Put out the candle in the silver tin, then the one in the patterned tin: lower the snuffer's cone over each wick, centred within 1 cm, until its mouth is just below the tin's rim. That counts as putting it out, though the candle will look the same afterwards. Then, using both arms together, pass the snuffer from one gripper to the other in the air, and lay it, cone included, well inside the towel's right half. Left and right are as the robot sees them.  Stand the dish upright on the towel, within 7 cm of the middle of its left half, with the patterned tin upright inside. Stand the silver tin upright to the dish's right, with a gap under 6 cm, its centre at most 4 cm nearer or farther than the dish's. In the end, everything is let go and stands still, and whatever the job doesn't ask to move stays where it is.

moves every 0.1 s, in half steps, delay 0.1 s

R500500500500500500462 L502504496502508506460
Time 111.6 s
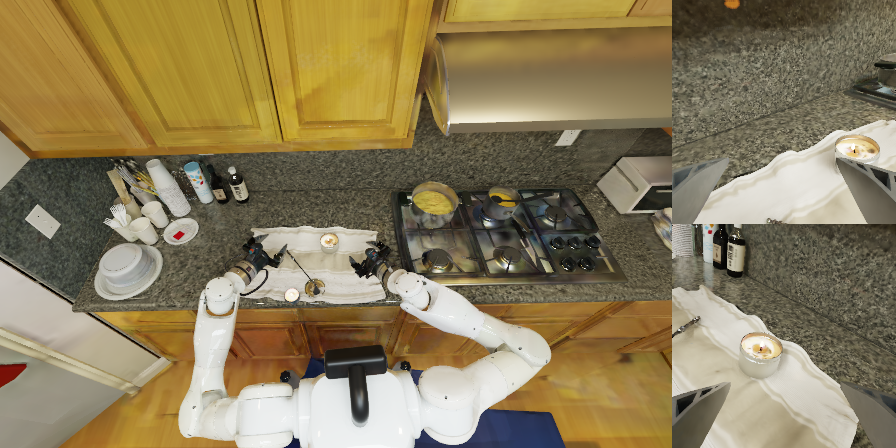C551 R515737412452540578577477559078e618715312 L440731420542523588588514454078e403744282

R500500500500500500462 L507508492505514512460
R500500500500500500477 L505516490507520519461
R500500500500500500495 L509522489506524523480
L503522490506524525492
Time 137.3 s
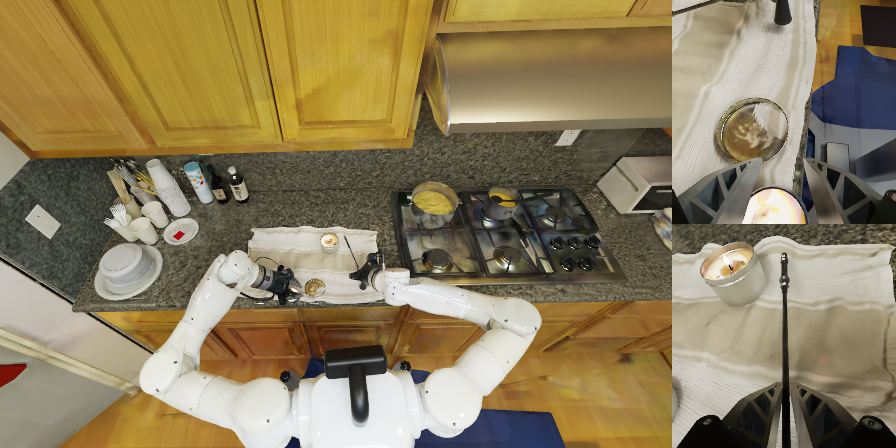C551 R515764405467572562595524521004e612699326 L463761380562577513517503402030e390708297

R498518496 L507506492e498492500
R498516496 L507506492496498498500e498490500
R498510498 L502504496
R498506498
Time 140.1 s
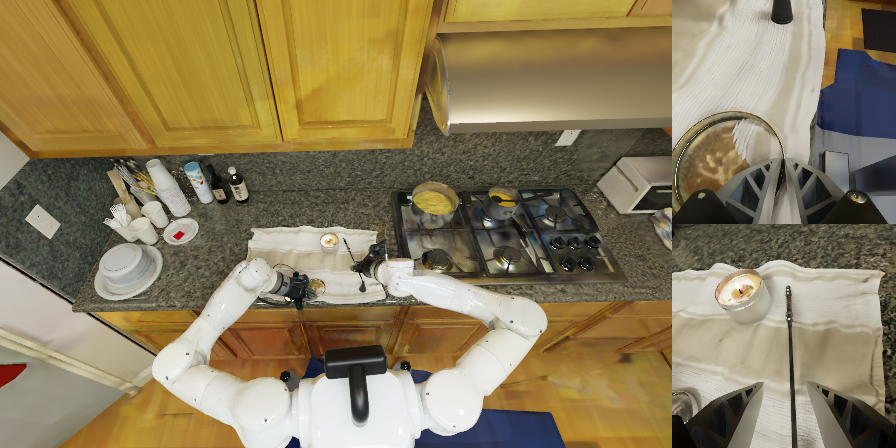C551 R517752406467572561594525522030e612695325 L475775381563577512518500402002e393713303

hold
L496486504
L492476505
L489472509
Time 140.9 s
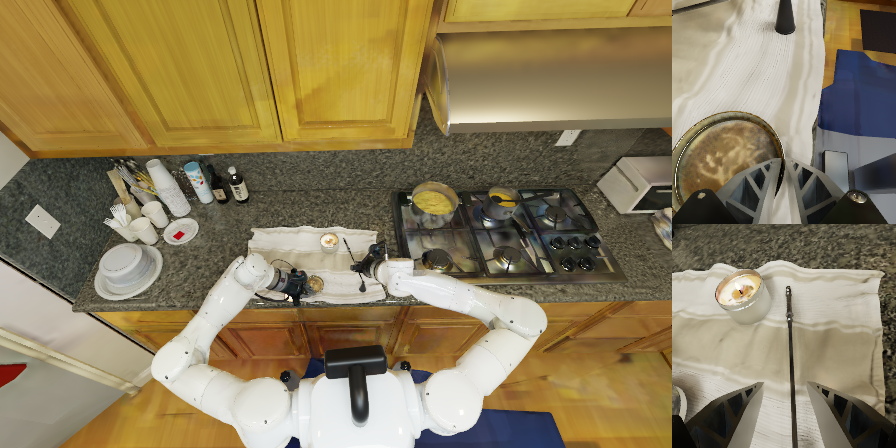C551 R517752406467572561594525522030e612695325 L473770382563577511518500402002e393711304

L493484508
L493484508
L494484506
L496488506
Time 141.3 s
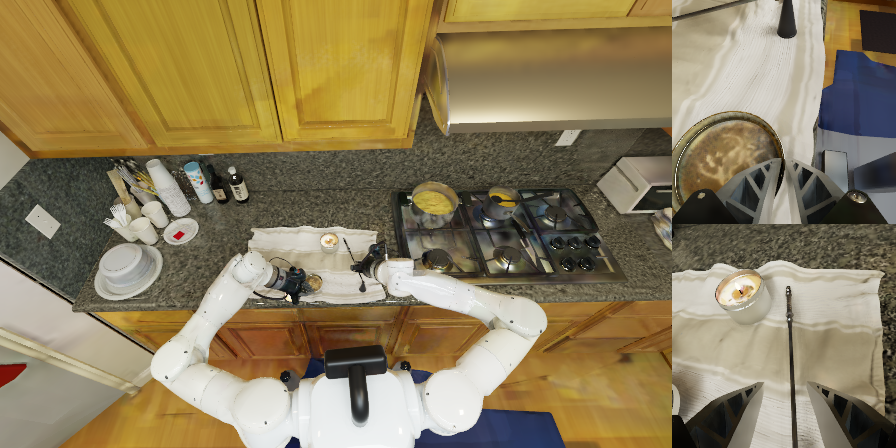C551 R517752406467572561594525522030e612695325 L472767383563577511518500402002e393711304

L498494504
hold
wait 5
L482500519500490500499
L463500537500482500499
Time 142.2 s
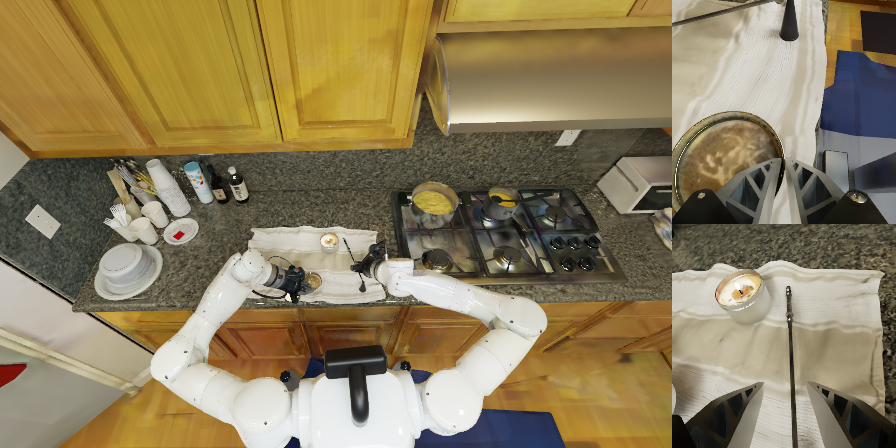C551 R517752406467572561594525522030e612695325 L471766385563577513520500402002e393710304

L448500548500478500499
L444500550500476500499
L444498552500476500499
L465498531500484500499
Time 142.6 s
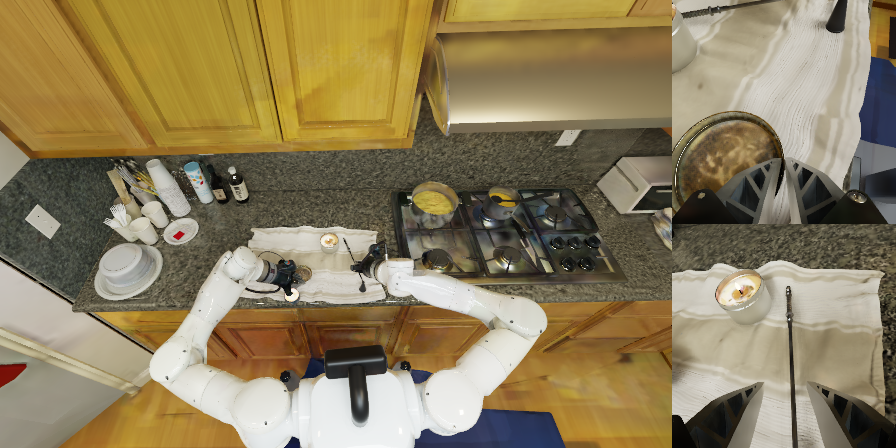C551 R517752406467572561594525522030e612695325 L462766393560577521534500406002e393710304

L467498534500484498499
L456498543500480498499
L446500552500476500499
L467500532500486500499
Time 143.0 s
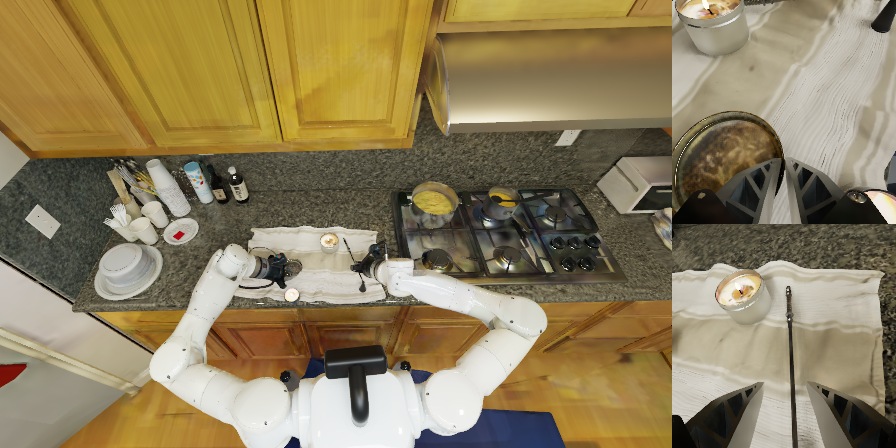C551 R517752406467572561594525522030e612695325 L453766402557577529546500411002e393710304

L467498532502486500499
L458500543502480500499
L454500547500478498499
L467500532500484498499
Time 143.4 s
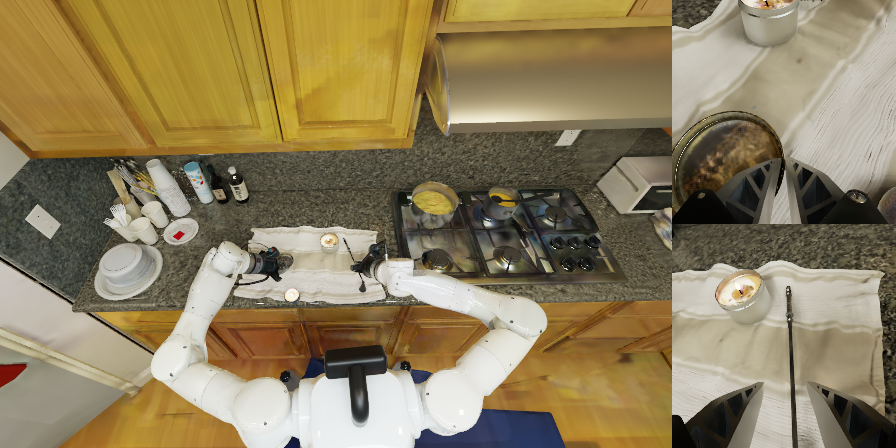C551 R517752406467572561594525522030e612695325 L444766411552577538558500419002e394710305

L478512520500490500499
L487524515
L489528511500496500499
L489526507500494500499
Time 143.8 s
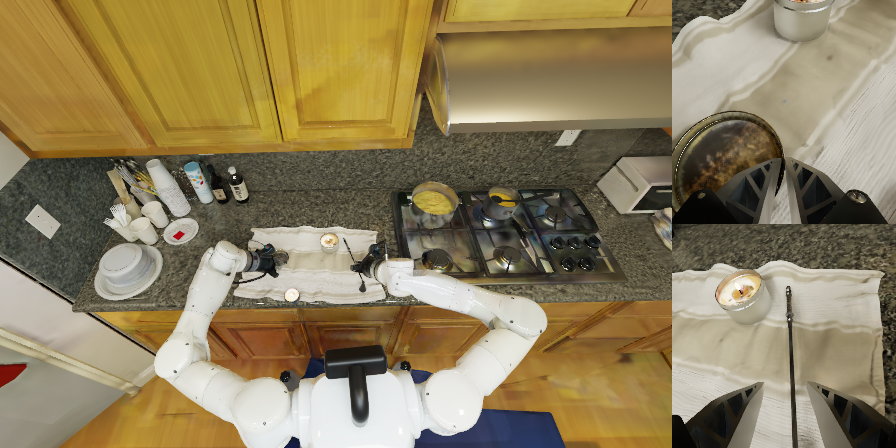C551 R517752406467572561594525522030e612695325 L440769414550577541563501422002e394711306

L494520506
L494514506
L496514506500498500499
L496516504
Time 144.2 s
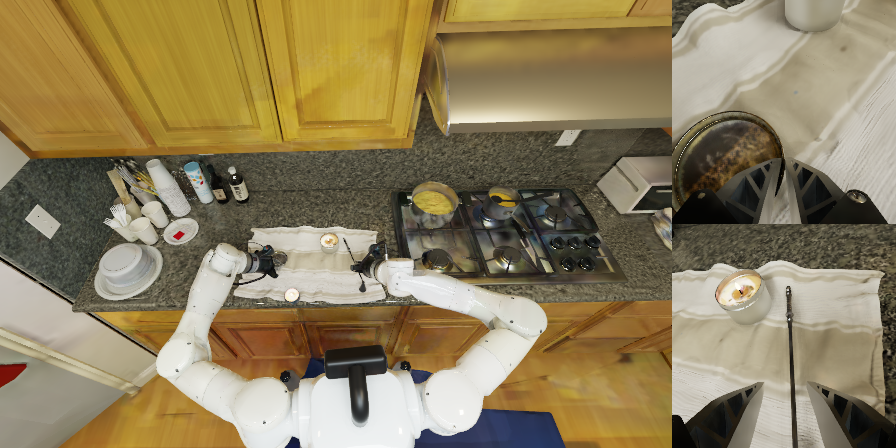C551 R517752406467572561594525522030e612695325 L439772416549576542564500423002e395713307

L496516504500496500499
L496514504
L498508500
hold
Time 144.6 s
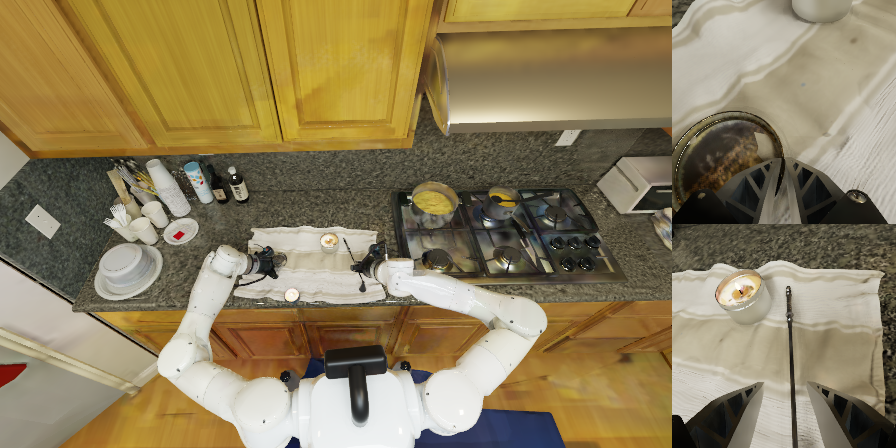C551 R517752406467572561594525522030e612695325 L438774416548577542566500425002e395713307

hold
hold
L502500500500500500522
L502500500500500500522
L502500500500500500515
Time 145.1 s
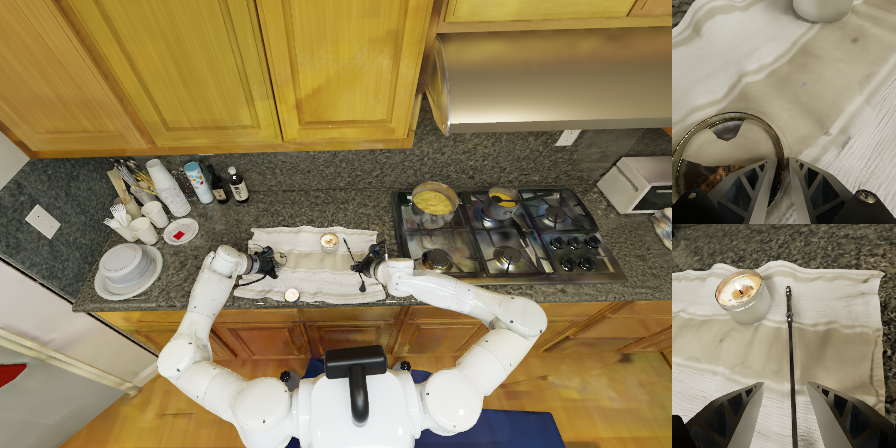C551 R517752406467572561594525522030e612695325 L438774416548577543566501425021e395713307

hold
hold
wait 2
R493500511500498498500 L496474494
R486500525502496494500 L493448489
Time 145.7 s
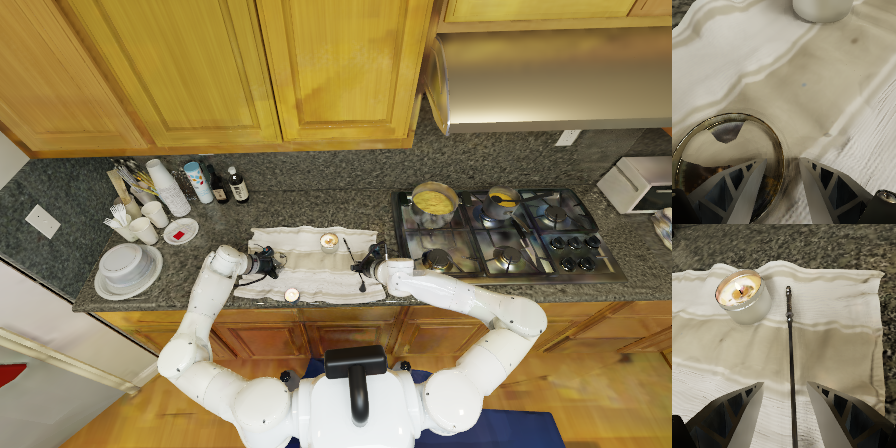C551 R516752407467572561594524522030e611695326 L438773416548577542566500425023e394713305

R479500536505496492500 L493448467502504498540
R477504540505496492500 L500464446502508496540
R479504536505496492500 L501478442502508496540
R479504536505496490500 L505484438502508496522
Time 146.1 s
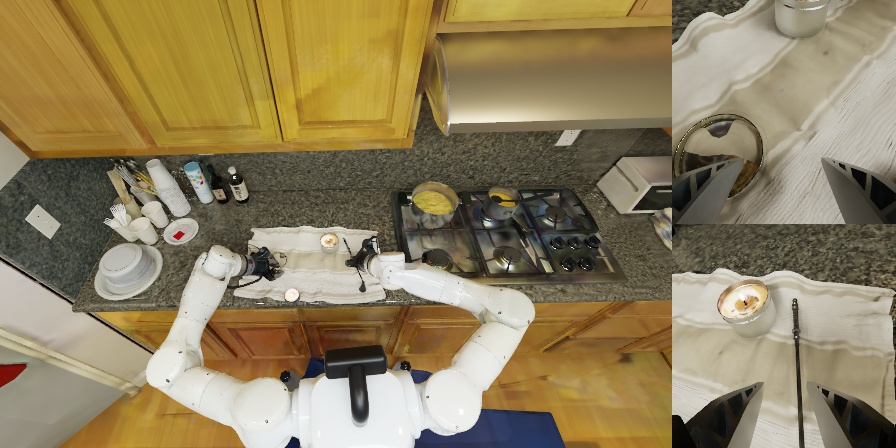C551 R512752414469572563595518526030e606695332 L438765407552575541563500422068e391709298

R475504542507494491500 L506490430502508496509
R475504542507494491500 L505492434504508498500
R477506542505496490500 L507492434504508498500
R475504542505496490500 L507490432502510496500
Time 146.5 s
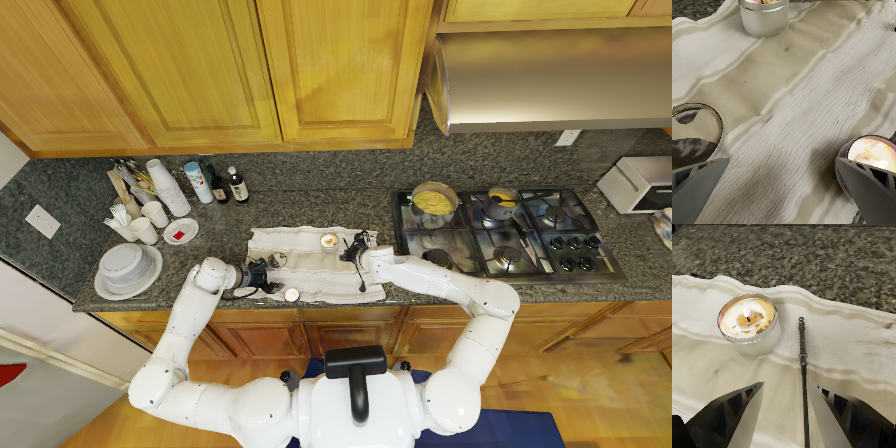C551 R506752423472571565595510530030e599695338 L440763393556573540558500419077e387706287

R477504540505494492500 L505494436502508498500
R486504525502496494500 L503496460
R490504519502498494500 L503498466500504498500
R488502521502498494500 L503496466
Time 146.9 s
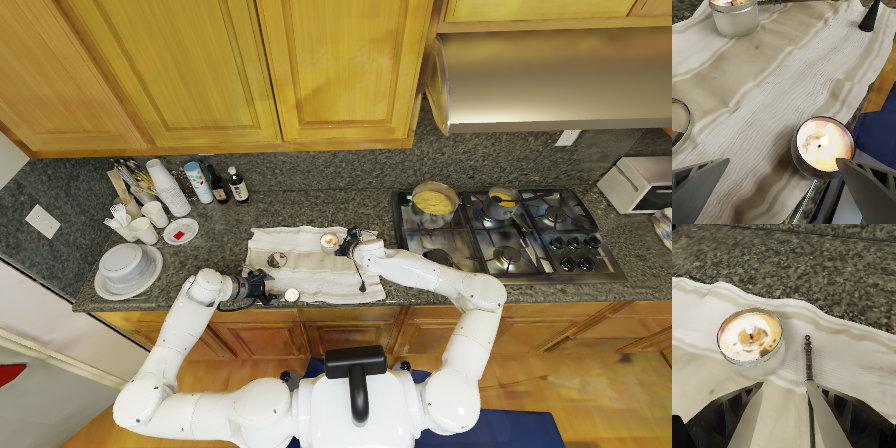C551 R503753429473570566594505533030e593694342 L441761384559571538554500416077e385701278

R488502519 L499500466500504498500
R493502517502498496500 L502500474
R495502514 L500500478
R495504512 L499498482500502500500
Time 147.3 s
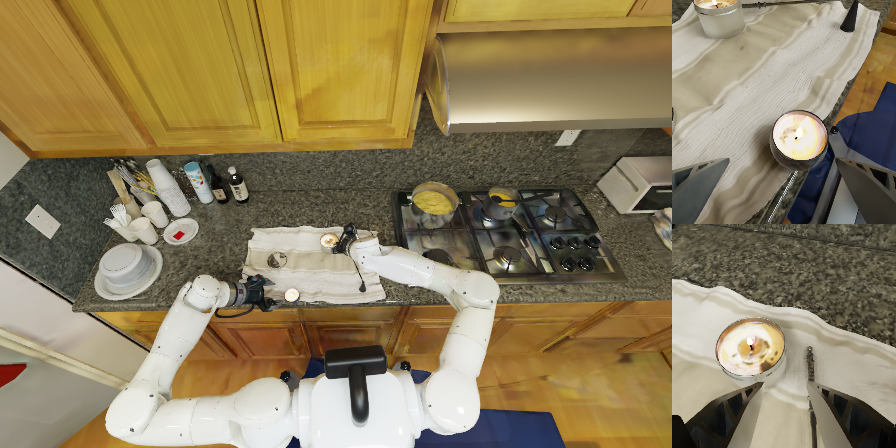C551 R501753432474570567594503534030e590694344 L442761379561570537553499415077e385699274

R495502512502498498500 L499500484
R495502510 L499500482500502500500
R495504508500498496500 L499500482
R497504508 L499500486500502500500
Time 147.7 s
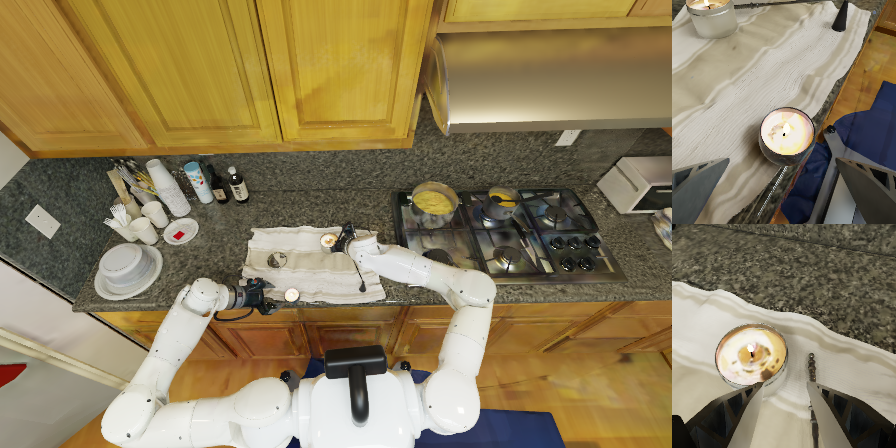C551 R499753434474570567594501535030e588694344 L442760376561570537552500414077e385697272

R498502506 L499502492
L498502496
hold
hold
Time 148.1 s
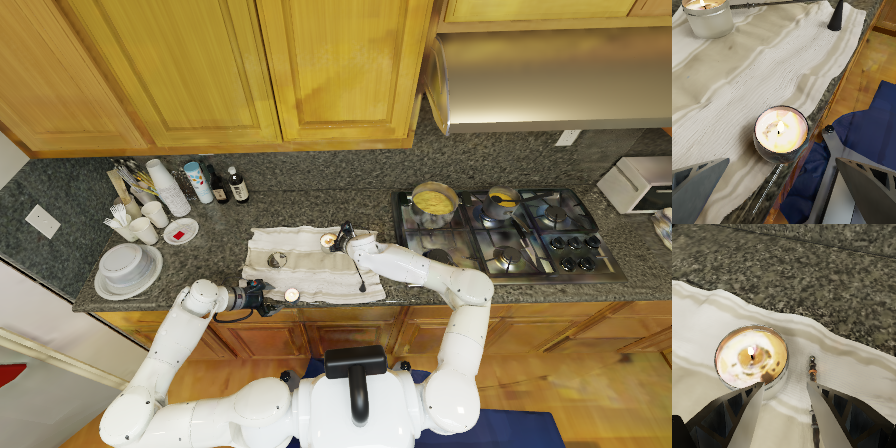C551 R499753435475570567593500536030e586695345 L442760374562570536551500414077e385698272

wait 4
R494518520 L515520511
R487538539 L532540521
R489550541 L540546521
R489548539 L534542521
R491536533 L527534518
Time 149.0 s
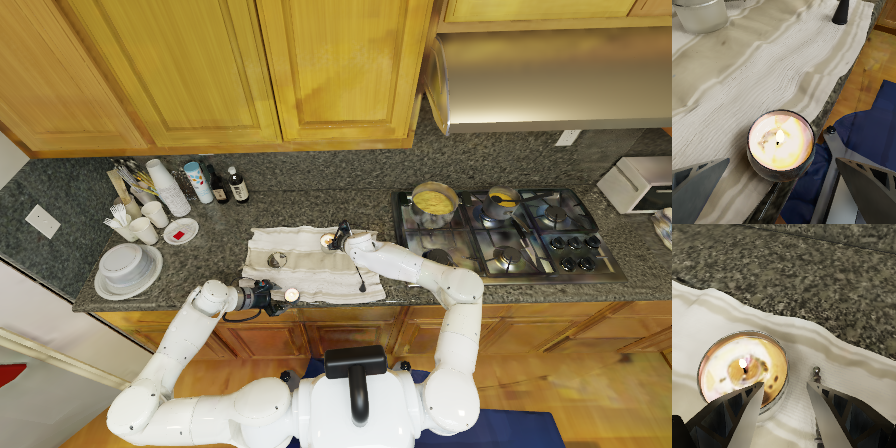C551 R496760442474570567593500536030e581697347 L448767378562570536551500414077e385700275

R494530526502502500500 L521528514
R494520520 L513520511
R495518512 L509514509
R498508506 L504508506
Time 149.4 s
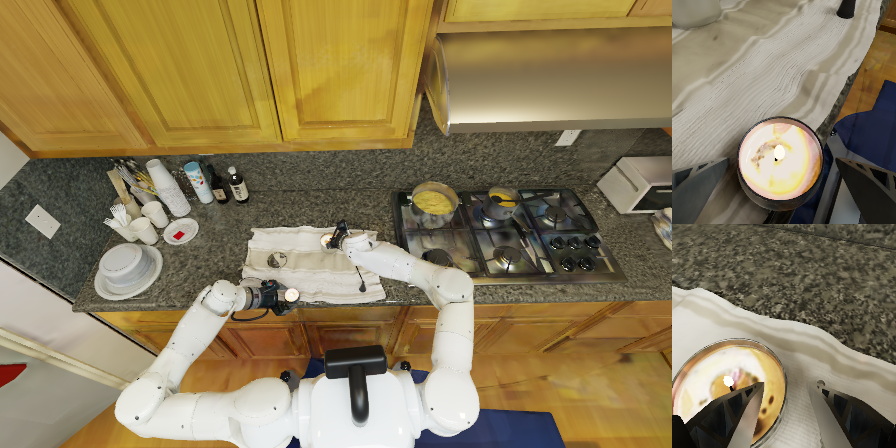C551 R495765447475569568593500535030e577699349 L452772380562570536551500414077e385703279

R502504500 L502504502
R500502500500500500470 L500502502502500500460
R500502500498500500470 L500500502502500500460
R502504500498500500485 L498500502500500500460
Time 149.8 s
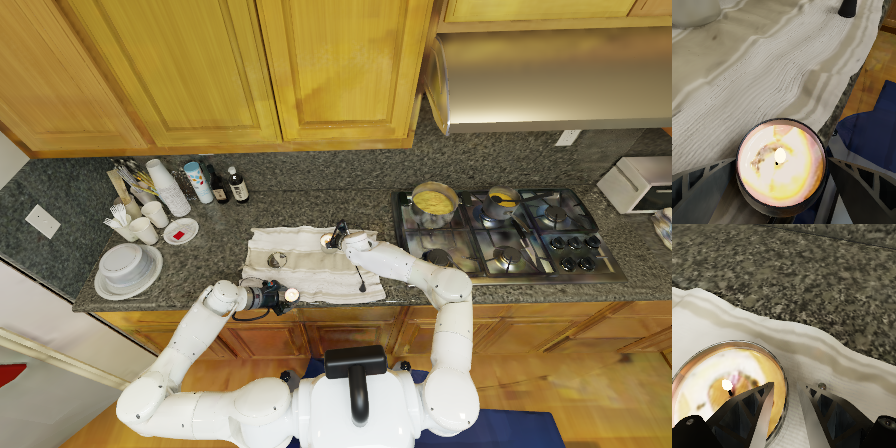C551 R495765447475569568593499536004e576699349 L452773381562569536551500414060e386704280

R502502498 L498500502500500500460
L500500502500500500460
L500500502500500500460
R494482496 L498480506
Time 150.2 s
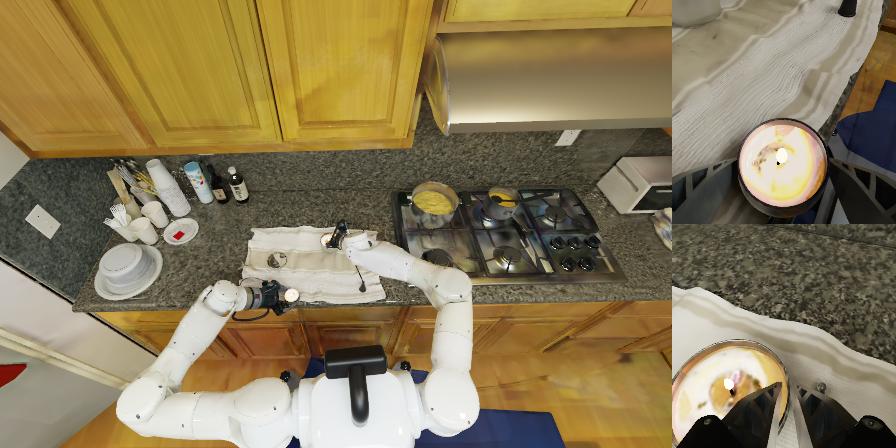C551 R495765447475569568593500536004e576699349 L452773381562570536551500414060e386704280

R491460493 L495458512
R486450495 L495452516
R486450499 L497458514
R490474499 L499476508
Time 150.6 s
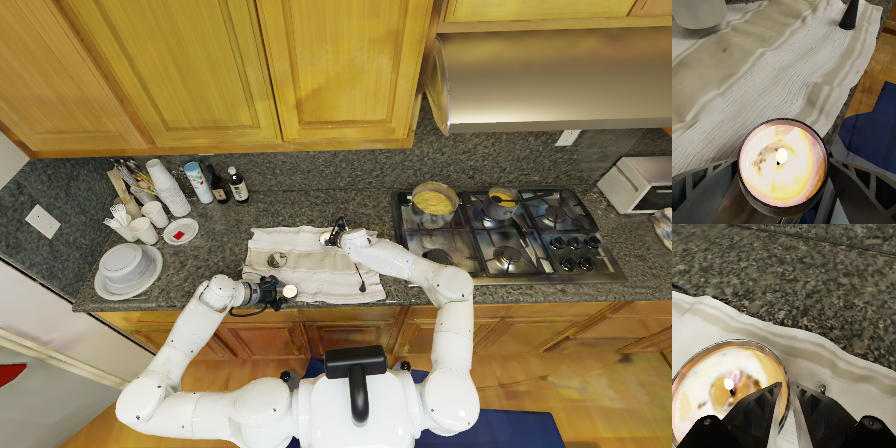C551 R494759446475570567594500535004e576697349 L451766383562570536551499414060e386703280

R494486502 L502488504
R496494500
R498494502
R498494502
R498494502
R498494502
R498494502
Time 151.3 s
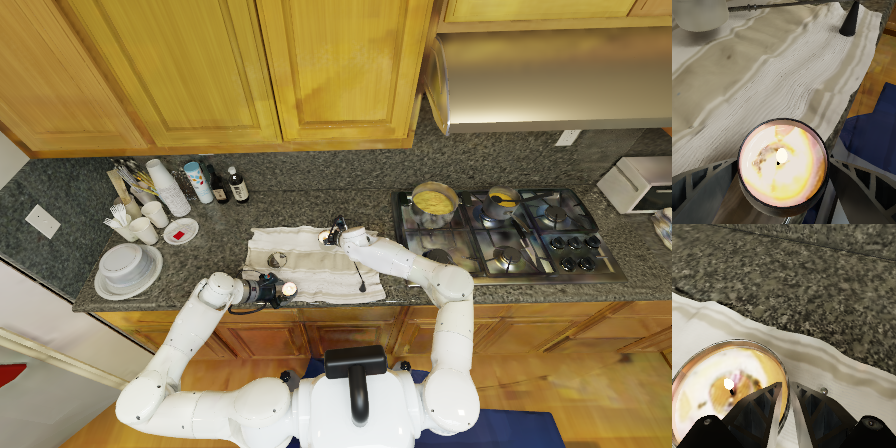C551 R493757446475570567594500535004e576696349 L451764383562570536551500414060e386703281

hold
hold
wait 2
R485500489 L490500521500496500490
R470500480 L478500544500494500490
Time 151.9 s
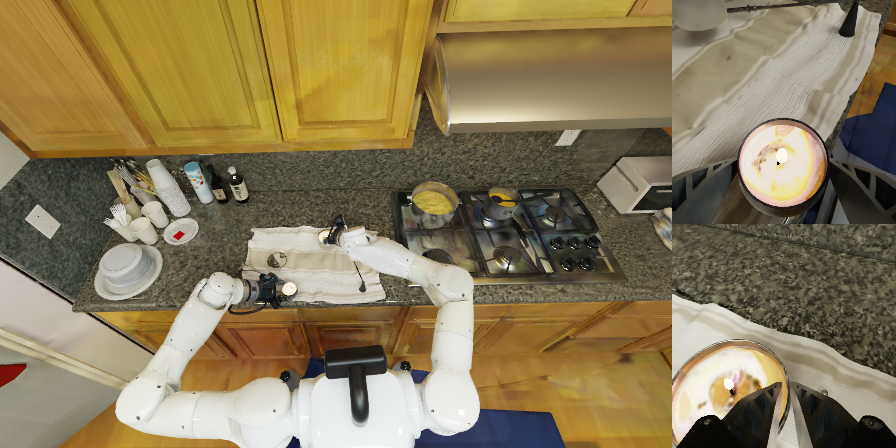C551 R493757446475570567594500535004e575696349 L451764384562570536551500414060e386704281

R452500468 L469500560502492500490
R449502466 L467498568502490500490
R451504466 L467500564500492500490
R451504466 L467498564500492500490
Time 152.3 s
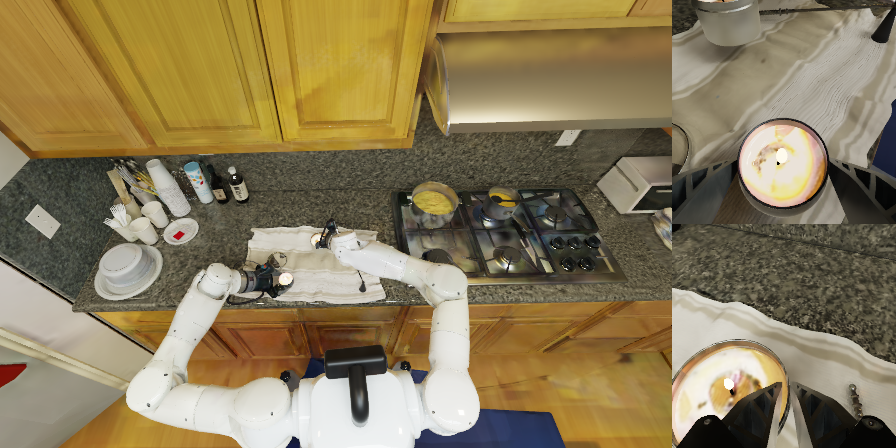C551 R483756439475569568594500535004e571696350 L445764397560569540555500417060e388707290

R449502466 L465500567500490500490
R447502464 L467500566500490500490
R452506468 L465500563500490502490
R458510471 L465502565500490502490
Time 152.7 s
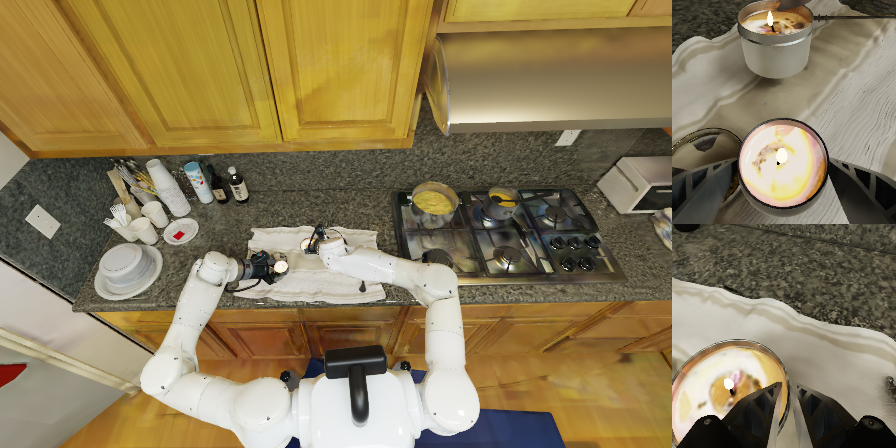C551 R474756434475569568594500535004e565697351 L440763408558569543560500420060e390710298

R464512473 L467502564500492500490
R474520480 L470512556498492500490
R481528486e486524501 L470522552498492500490
R492532493e492526499 L481530533
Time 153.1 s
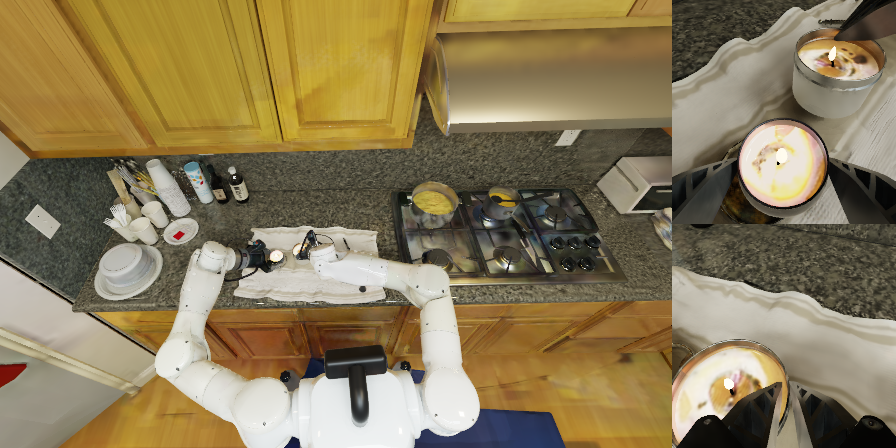C551 R467759429474569568593500536004e561699351 L433765422555569547564500424060e395712308

R494528494 L487534517
R498522498 L492532505
R500522498 L496530500
R502518498 L498524500
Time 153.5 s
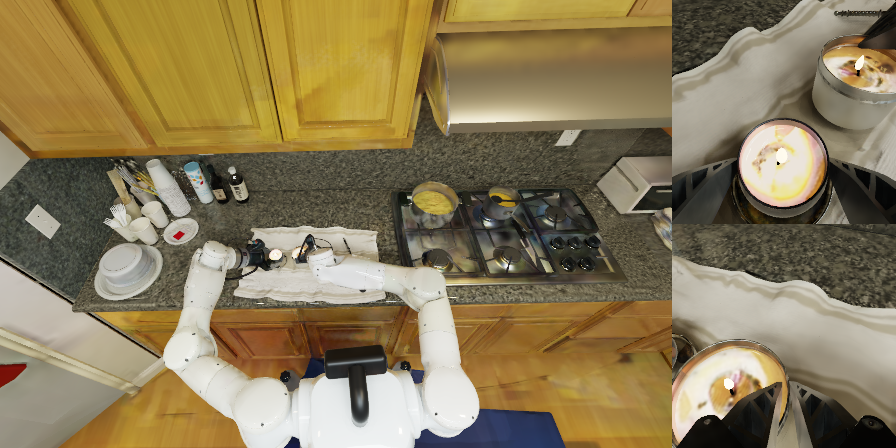C551 R466763429474569567593500536004e559701351 L432769424555569547565500424060e398713311

R500514498 L498518500
R500508500 L498512500
R502506498 L498508500e500510496
R502504498500500500520 L498506500500498502519
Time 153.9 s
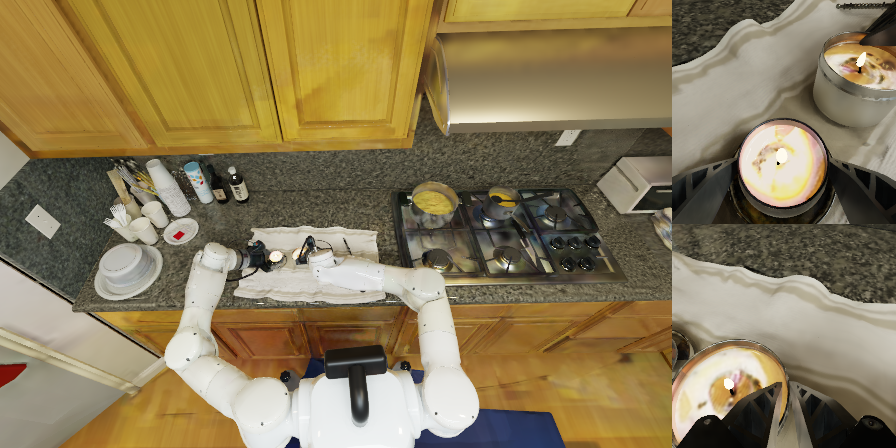C551 R466765429475569567593500536004e559702351 L432772424555569547565500424060e398714312

R502504498500500500520 L500502500500498500519
R504506500500502500513 L498502500500500500515
R502506498 L494504500
R502504498
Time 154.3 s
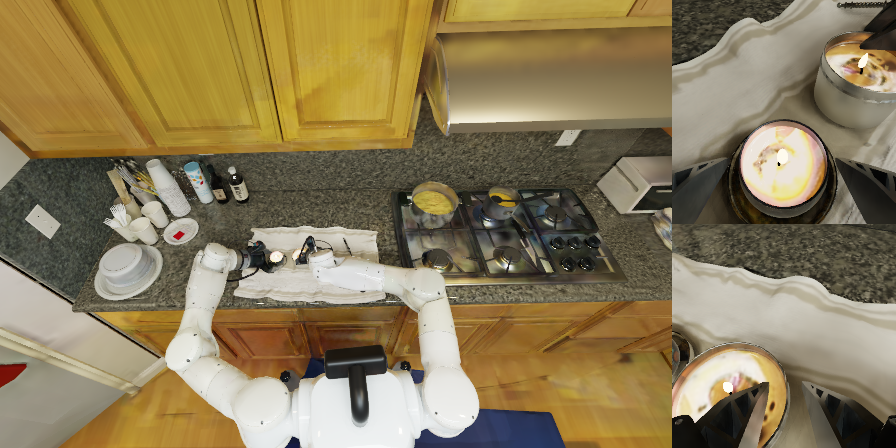C551 R466765429475569568594500535023e559702351 L432772424555569547565500424077e398715311

hold
hold
R503484492 L493480491
R505466484 L483460483
R506438480502500500540 L468434479
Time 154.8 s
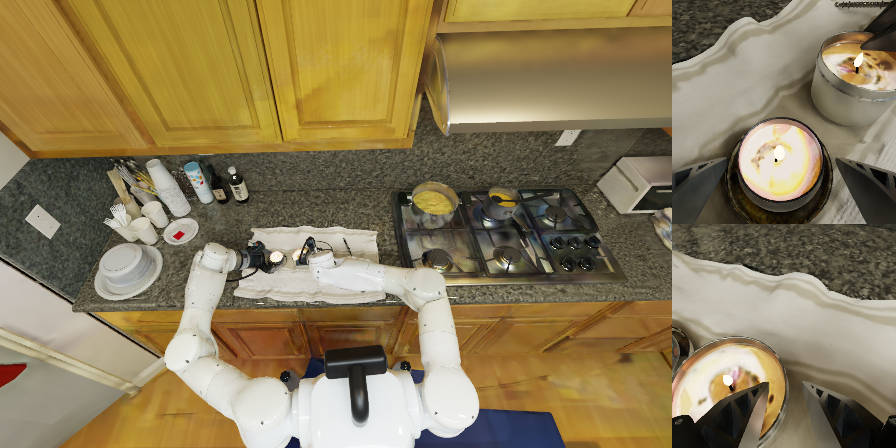C551 R467764427475570567594500535023e560702351 L431770423555570546565499424077e397714310

R508424477502498500540 L466420475
R503418484500498502540 L473412482
R502420494500500502521 L483410489
R500438500502500502508 L494430498
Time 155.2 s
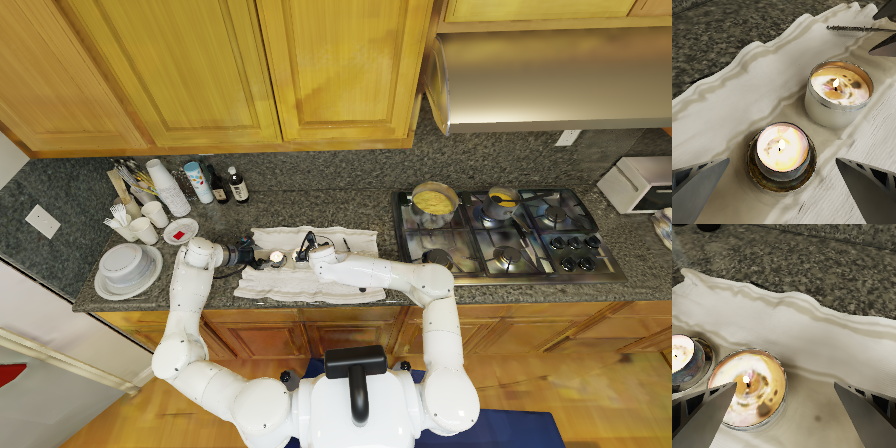C551 R468748423475570567594500535077e563696351 L426752418555570546565499424077e394708307

R500456502 L496450502
R502480500 L496478500
R502490502 L498492500
hold
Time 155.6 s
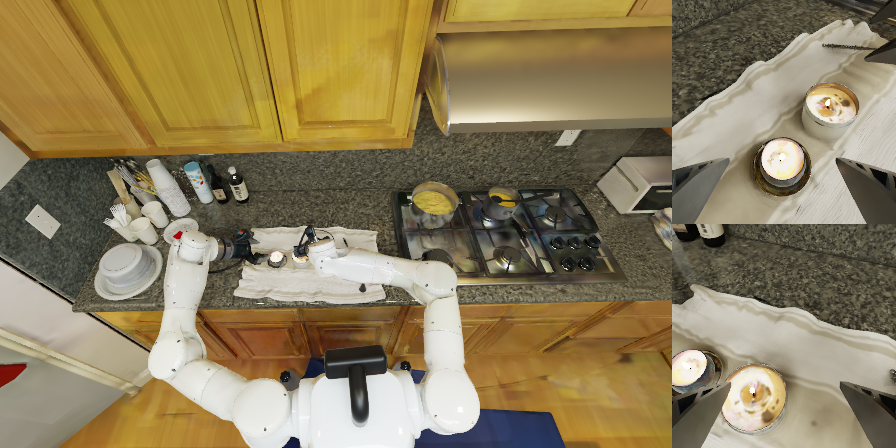C551 R468743423474569568593500536077e564693351 L425746418555569547565500424077e393705307

hold
hold
hold
hold
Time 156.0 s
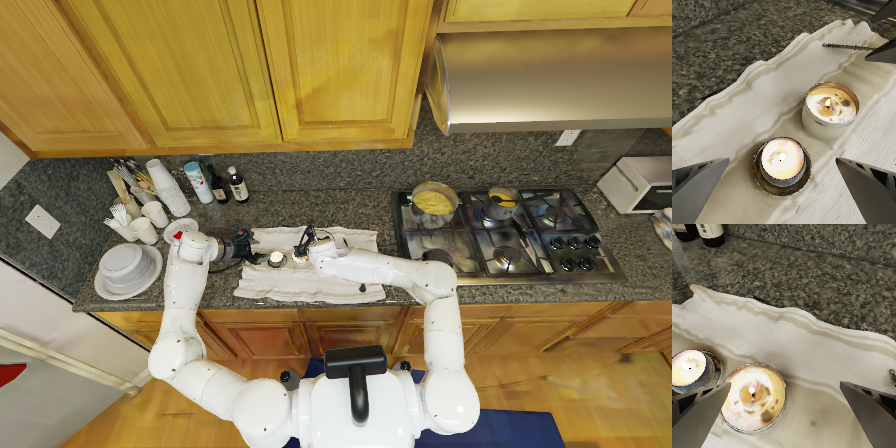C551 R468743423474569568594500535077e564693351 L425746418555569547565500424077e393705307

hold
hold
hold
hold
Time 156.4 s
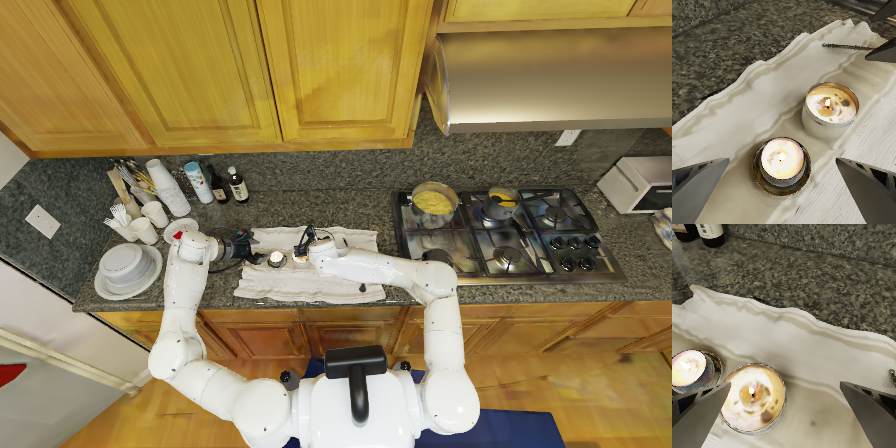C551 R468743423474569568594500535077e564693351 L425746418555569547565500424077e393705307

hold
hold
hold
hold
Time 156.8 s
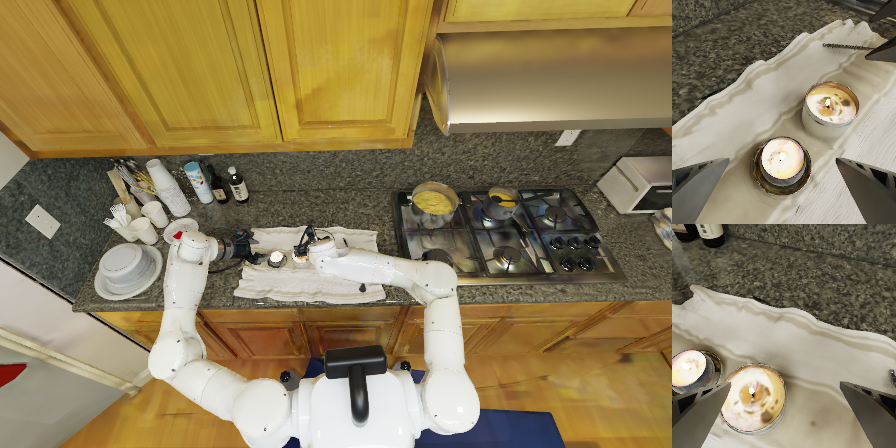C551 R468743423474569568594500535077e564693351 L425746418555569547565500424077e393705307

done
